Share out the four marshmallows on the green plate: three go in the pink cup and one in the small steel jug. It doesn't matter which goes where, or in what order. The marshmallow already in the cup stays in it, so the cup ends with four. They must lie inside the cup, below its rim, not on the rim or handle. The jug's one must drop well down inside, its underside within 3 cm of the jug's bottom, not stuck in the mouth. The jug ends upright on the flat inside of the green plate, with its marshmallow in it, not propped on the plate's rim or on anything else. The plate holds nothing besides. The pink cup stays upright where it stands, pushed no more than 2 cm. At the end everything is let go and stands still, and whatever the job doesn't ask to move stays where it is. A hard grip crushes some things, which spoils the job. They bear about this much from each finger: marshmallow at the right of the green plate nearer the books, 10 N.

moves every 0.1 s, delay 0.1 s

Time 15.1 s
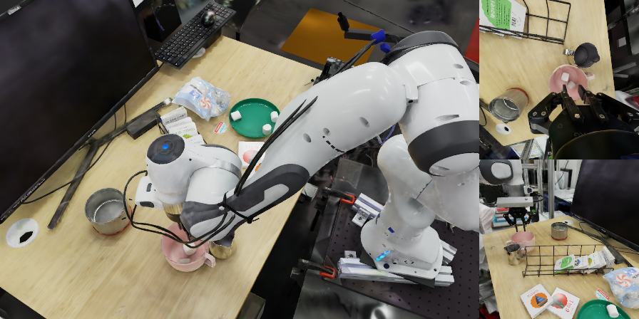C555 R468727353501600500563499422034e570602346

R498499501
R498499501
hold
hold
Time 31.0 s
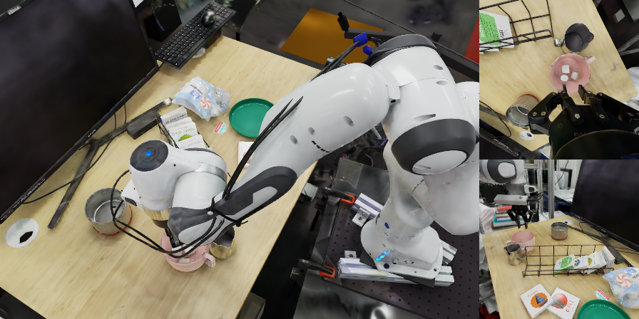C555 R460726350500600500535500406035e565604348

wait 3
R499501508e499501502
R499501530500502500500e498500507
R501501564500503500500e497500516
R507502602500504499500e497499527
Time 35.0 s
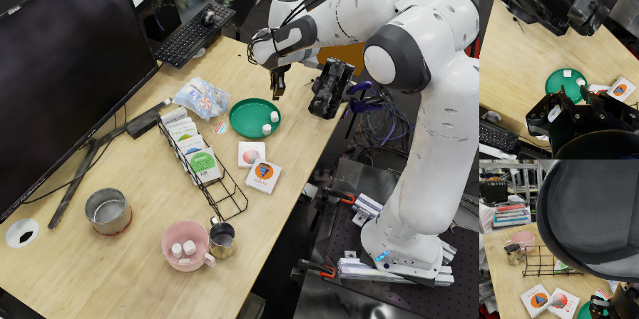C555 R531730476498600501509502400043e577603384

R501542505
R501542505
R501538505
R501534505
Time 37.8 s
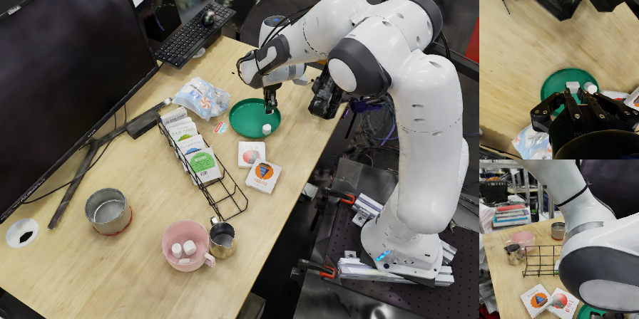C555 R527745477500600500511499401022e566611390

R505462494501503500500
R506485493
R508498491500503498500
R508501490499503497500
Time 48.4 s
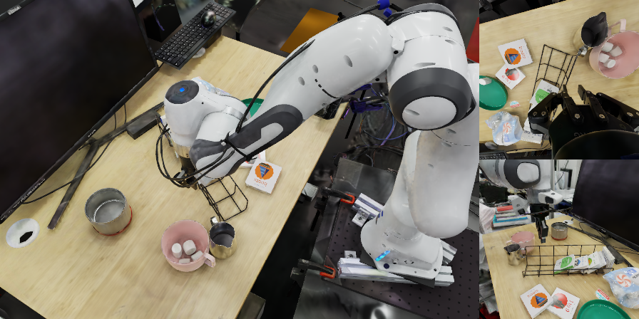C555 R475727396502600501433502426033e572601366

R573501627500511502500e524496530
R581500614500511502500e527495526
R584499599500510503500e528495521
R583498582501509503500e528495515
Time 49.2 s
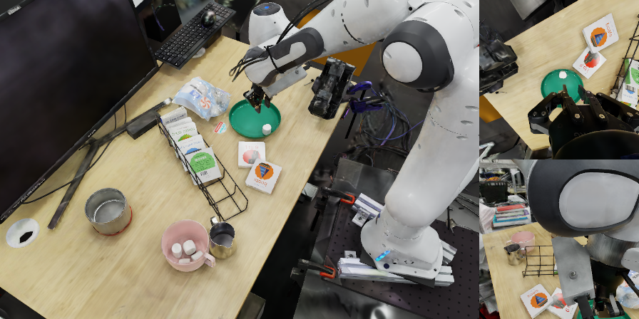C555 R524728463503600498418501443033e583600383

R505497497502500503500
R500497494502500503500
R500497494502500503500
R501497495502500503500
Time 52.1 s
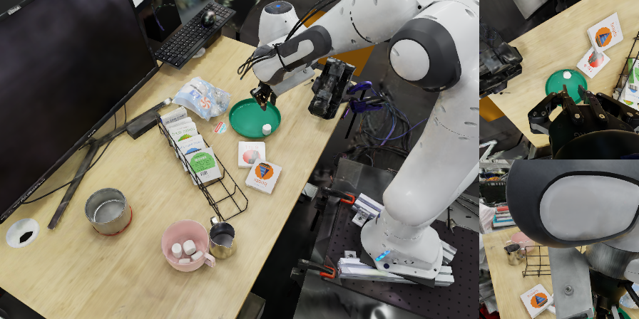C555 R525728462500600500418500443034e585599382

R497528503502500501509
R498535501
R500538498
R500538497
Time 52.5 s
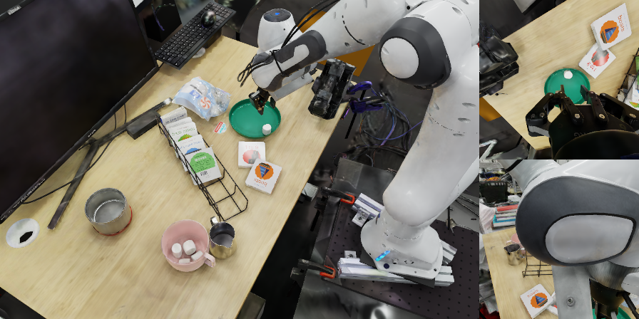C555 R525735464499600501418500443045e583601385

R500534497
R500530497
R499526496
R499525496
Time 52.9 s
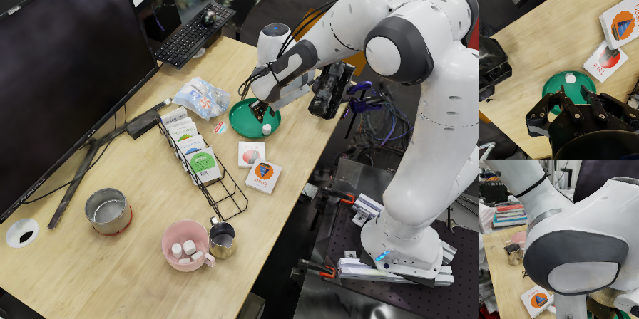C555 R525745464500600501418500443045e579605391

R499525496
R499526496
R498525496
R498525496
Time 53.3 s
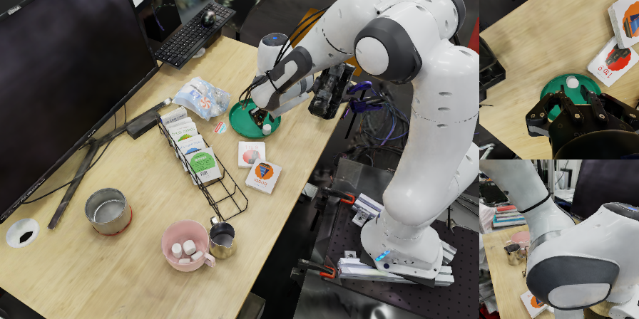C555 R525753464500600501418500443045e576608394

R498517497501500501479
R497509497501500501479
R497503498501500501482
R497499498501500501492
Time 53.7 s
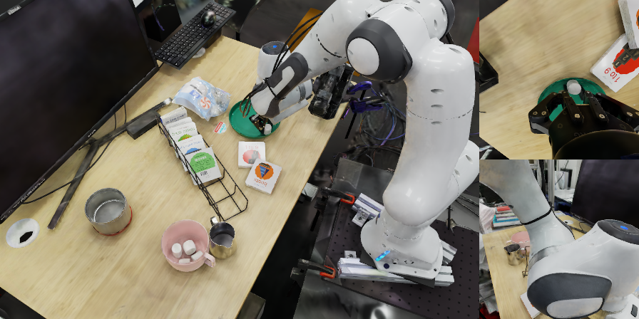C555 R525758463500600501418500443027e574610397

R497498498
R497498498
R498499497
R499499497
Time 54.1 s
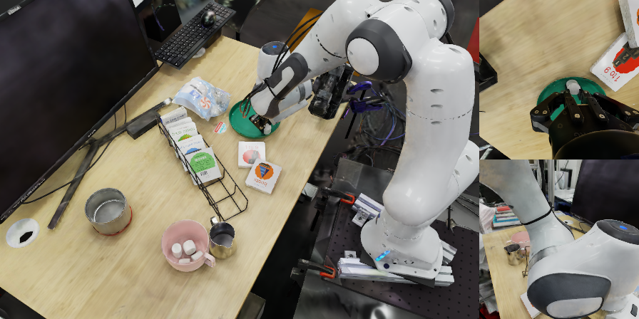C555 R525758464499600502418500443023e574610397

R500499497
R501499497
R501499498
R501491499498500498500
R501483500496500497500
R500462501496500497500
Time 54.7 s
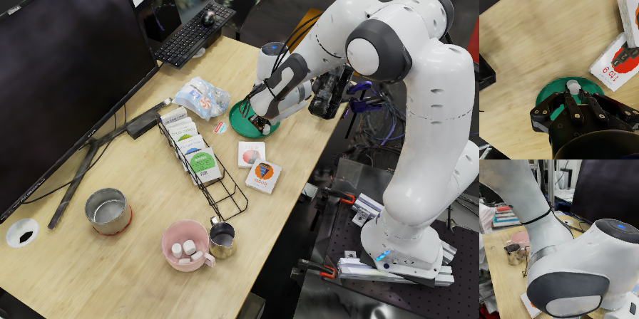C555 R524758463499600502418500443023e574610396

R499443504497500497500
R499429503
R502423502
R504424500
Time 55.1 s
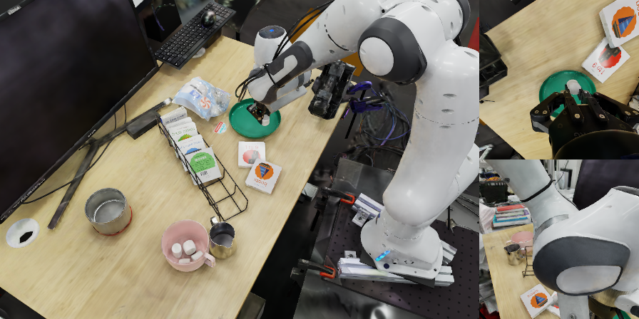C555 R523741464500600499418500442023e579604390

R506427499
R505451502500501499500
R504473505
R504491504
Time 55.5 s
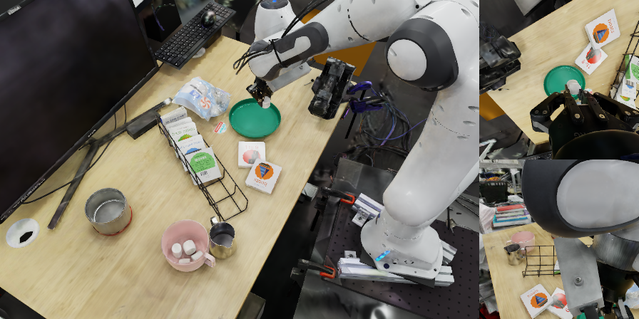C555 R522724464499600500418499442023e585599382

R505500503
R505502503
R504502503
R504501503
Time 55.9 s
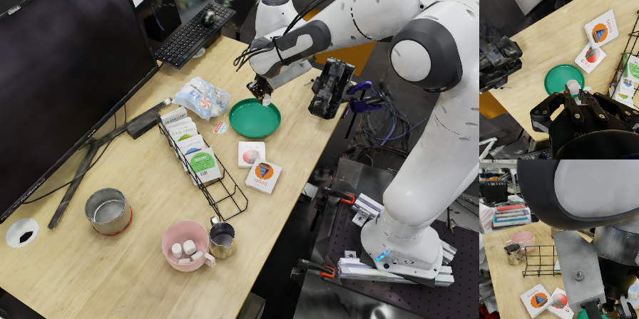C555 R522723464499600501418499442023e586599381

R503501503
R501500504
R500499504
R499499503
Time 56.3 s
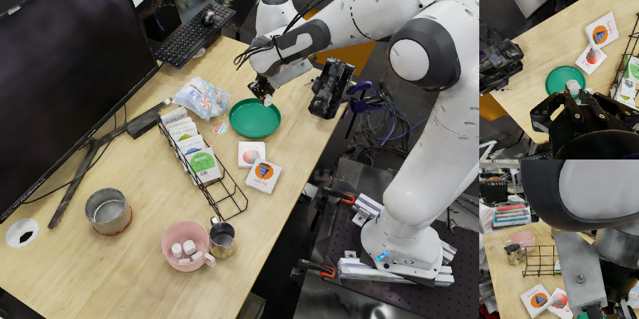C555 R523723464500600499418499443023e585599382

hold
hold
hold
hold
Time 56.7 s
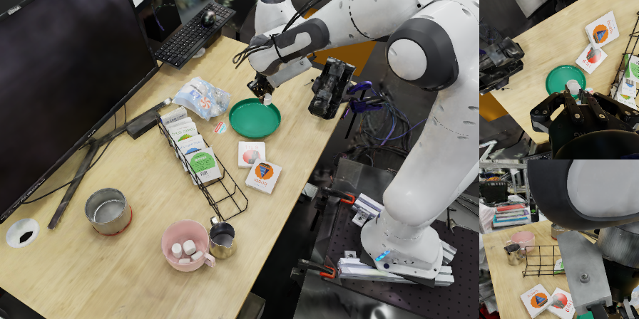C555 R523723465500600499418500443023e585599382

hold
hold
hold
hold
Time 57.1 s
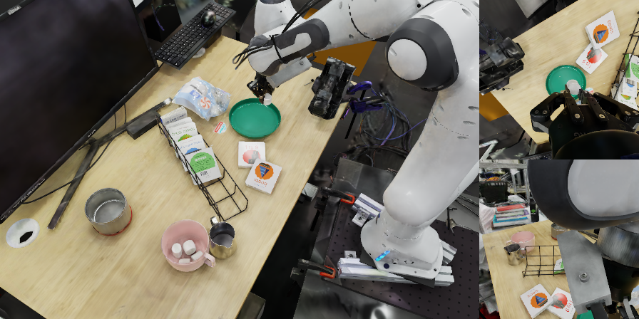C555 R523723465501600499418500443023e585599382

hold
R497500495501499501500e501499497
R485500481501496501500e499498493
R468500460501492501500e497497486
R451500435501487501500e497495479
R441499410501483501500e498493471
R439498389501480501500e502492465
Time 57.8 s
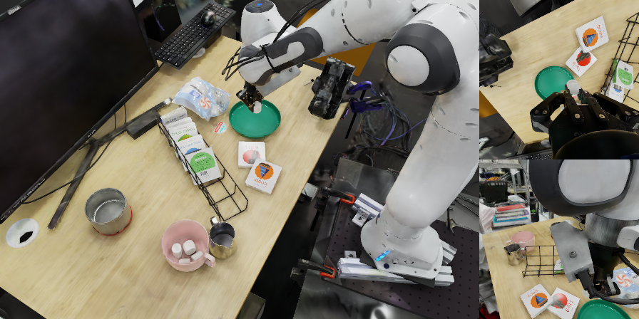C555 R509724450501600499425500434023e582599378

R444497374501478501500e507491462
R455496365501477502500e513490461
R468497361501476503500e519490463
R483497364501476503500e523490467
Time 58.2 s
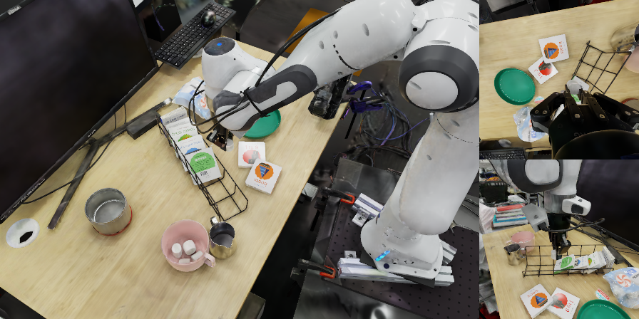C555 R489724409503600499444500417023e581598368

R496498372501477503500e526491471
R506498385501479503500e527492477
R513498404501482504500e526493482
R515498427501486504500e524494488
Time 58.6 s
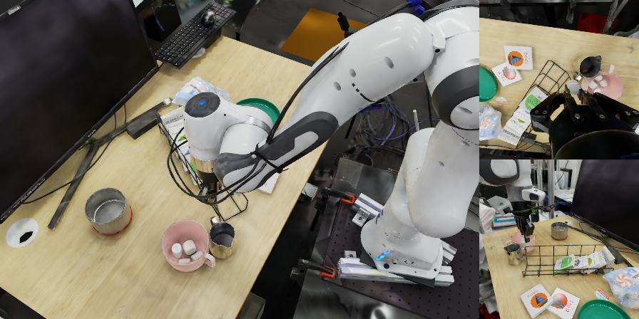C555 R486724373503600499462500407023e584596361

R514499455501491504500e520496494
R510499481501495503500e515497498
R507499497500498503500
R504499504
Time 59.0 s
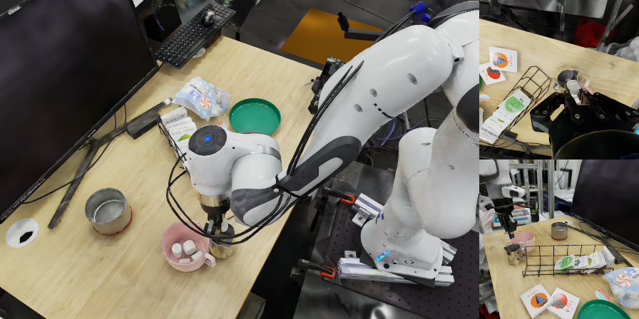C555 R488724356503600500472501404023e588595358

R503499504
R503499502500499503500
R503499501500499503500
R504499500
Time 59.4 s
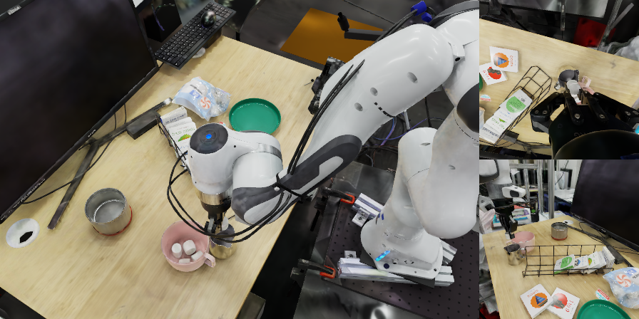C555 R488724357502600500471501404023e588595358

R503499500
R502499501
hold
hold
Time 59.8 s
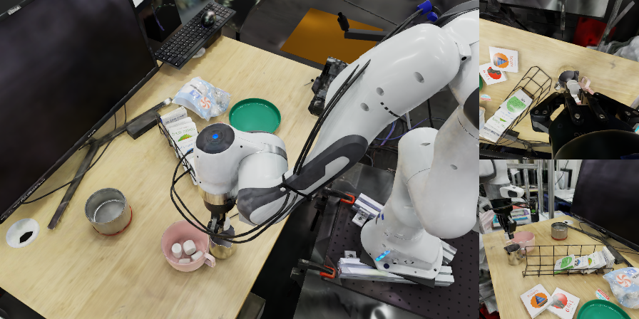C555 R489723357500600500472500404023e590595358

hold
hold
hold
hold
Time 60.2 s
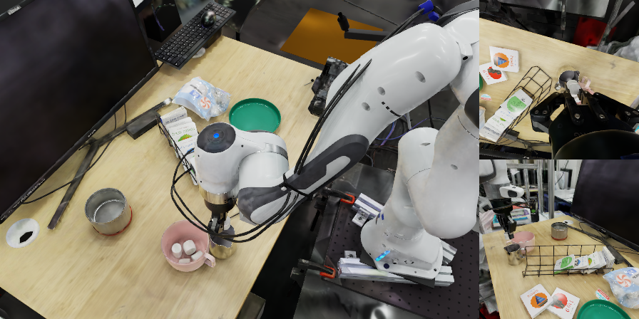C555 R490723357500600500472500404023e590595358

hold
hold
hold
hold
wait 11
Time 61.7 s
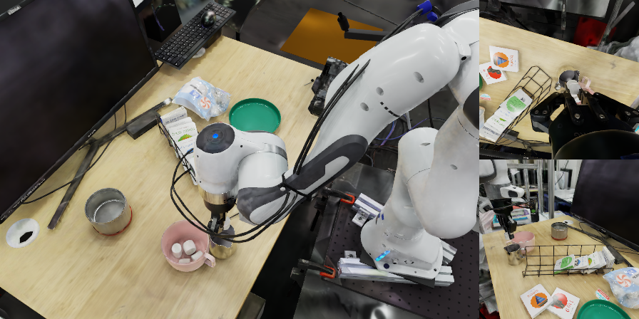C555 R489724358500600500472500404023e590595358

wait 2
R499511500
R498521499500500501500
R498531499
R500538500
R502537500
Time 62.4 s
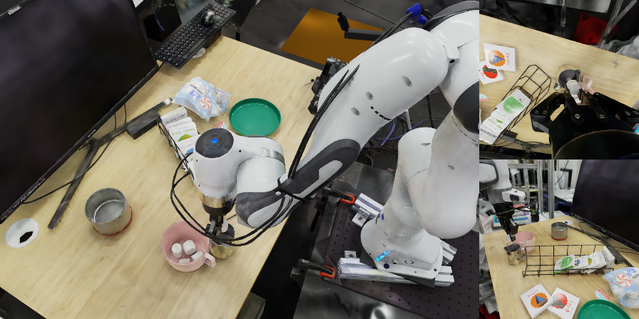C555 R488730358499600500472500404023e585596358

R503534499
R503531499
R503529499
R504527499
